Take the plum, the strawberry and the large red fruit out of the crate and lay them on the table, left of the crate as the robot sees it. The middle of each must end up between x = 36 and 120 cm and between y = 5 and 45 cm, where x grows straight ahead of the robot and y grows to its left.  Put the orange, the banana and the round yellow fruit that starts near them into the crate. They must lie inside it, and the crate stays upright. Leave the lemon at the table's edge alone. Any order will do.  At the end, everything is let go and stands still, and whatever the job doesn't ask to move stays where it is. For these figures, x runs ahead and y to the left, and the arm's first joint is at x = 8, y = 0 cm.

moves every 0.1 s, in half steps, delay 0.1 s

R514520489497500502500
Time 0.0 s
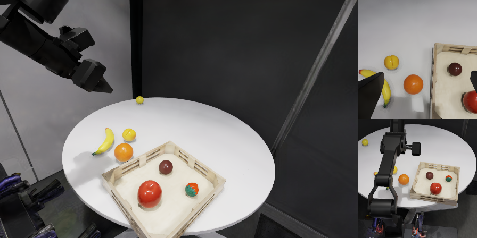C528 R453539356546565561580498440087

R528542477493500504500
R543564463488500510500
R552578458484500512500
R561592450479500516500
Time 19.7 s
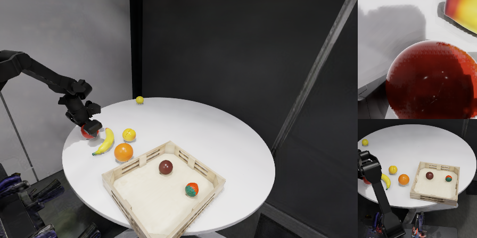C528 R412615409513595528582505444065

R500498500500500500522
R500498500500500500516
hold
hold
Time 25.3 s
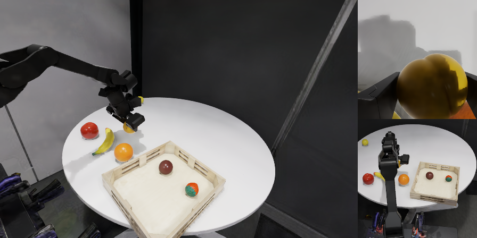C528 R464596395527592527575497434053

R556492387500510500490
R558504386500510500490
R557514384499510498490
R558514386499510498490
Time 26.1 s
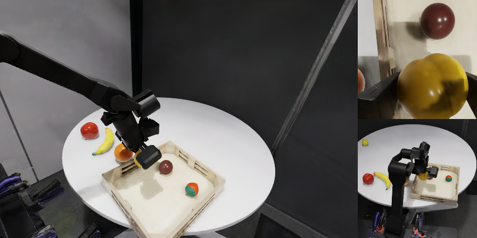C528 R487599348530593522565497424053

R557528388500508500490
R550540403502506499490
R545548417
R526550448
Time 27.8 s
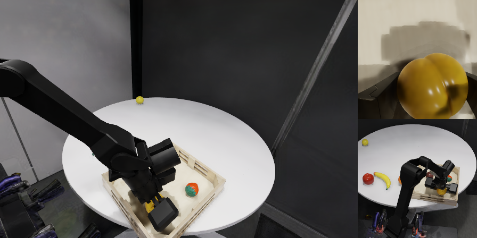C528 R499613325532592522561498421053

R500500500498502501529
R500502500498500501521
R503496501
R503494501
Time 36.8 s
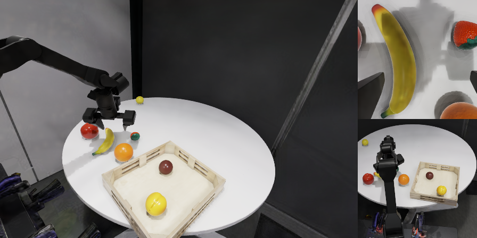C528 R441598395499595532599497512086

R476492484496488500500
R492498495
hold
hold
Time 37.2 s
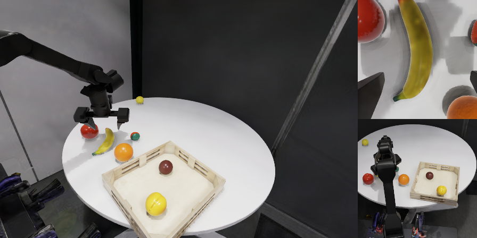C528 R438597393497595531599498517086

hold
hold
R501524509500500500477
R500550514500500500476
R497574521500500500490
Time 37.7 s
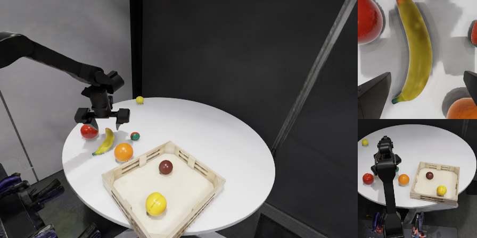C528 R438601394497595531599498517052

R497580525500500500510
R499568522
R498550515
R501524509
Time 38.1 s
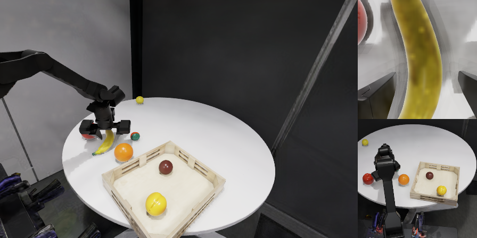C528 R437615398497595530599498517062

R500506504
hold
hold
hold
R502500499500500500463
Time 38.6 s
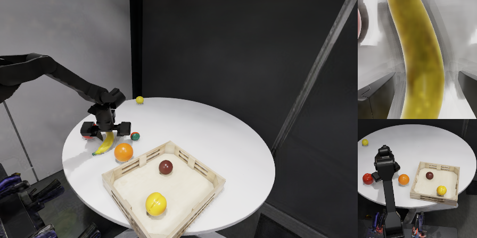C528 R437616399497595530599498517062

R500500500500500500463
R498500501500500500477
R500500500500500500494
R502502499500500500494
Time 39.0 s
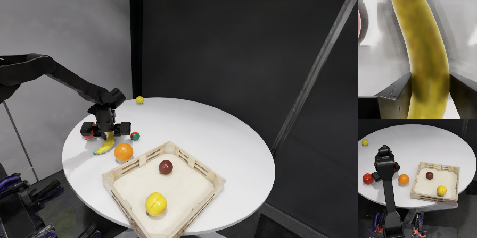C528 R437616399497595530599498517031

R500500500500500500494
R502502499500500500504
hold
R499476498500498500490
R498448497
R514424484502504499490
R530414469502508499490
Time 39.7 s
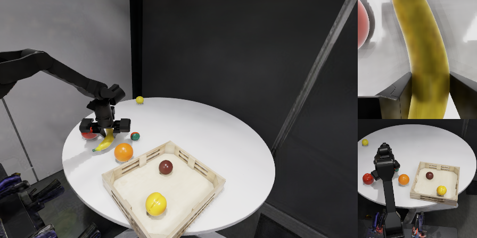C528 R437608397497595530599498517030

R558428442500516500490
R577442423500520500490
R586460411500522500490
R589468409500524500490
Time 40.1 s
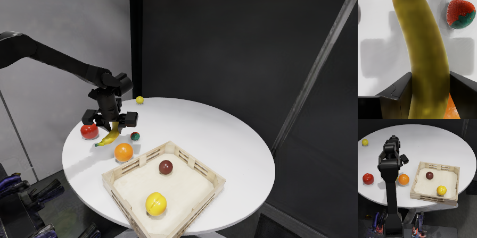C528 R452595383501595530600498504030

R590470410500526500490
R588470411500526500490
R588470411502526499490
R589470409500526500490
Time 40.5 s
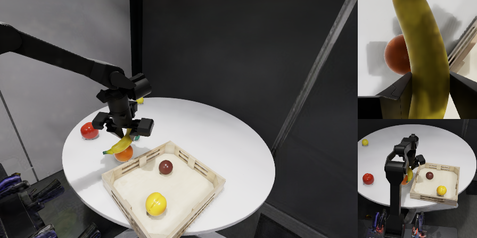C528 R470589365506595529599498485030

R584484416502522499490
R580502421499518498490
R561548443499512498490
R547582459500508500490
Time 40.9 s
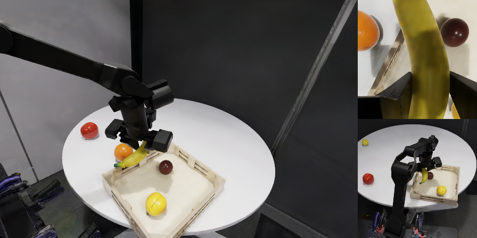C528 R485590349511595528596497472030

R528604480
R513602494
R506580501
R503558501
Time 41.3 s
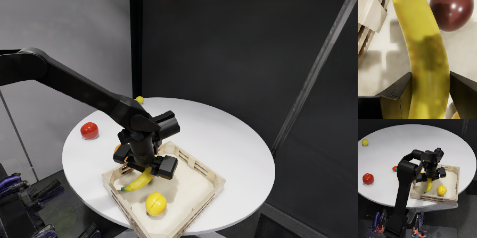C528 R488610347511595528596498471030

R503534501
R502522503
R501510502
hold
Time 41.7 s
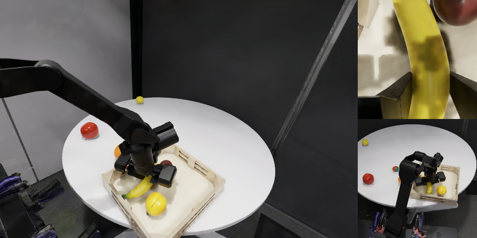C528 R489614347511595528596498471029

hold
hold
R499502498500500500530
R500502500500500500530
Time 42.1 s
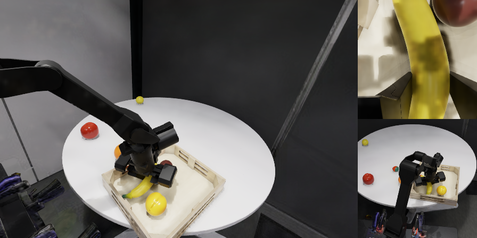C528 R489615347511595529596498470037

R502502499500500500521
hold
hold
hold
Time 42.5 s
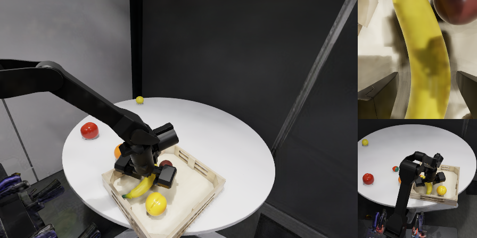C528 R488615347511595528596498471057

hold
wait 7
R497474499500502500529
R497450495500502500529
R507444507503528501515
